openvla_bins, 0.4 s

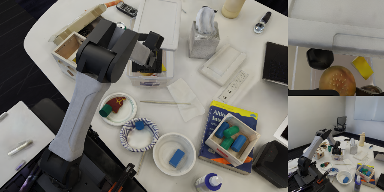R 11 -110 948, 2 -12 99, 100 5 -2, 69. Camera 836, 1 -46 -89

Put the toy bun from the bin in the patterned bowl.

131 115 74 129 131 129 122
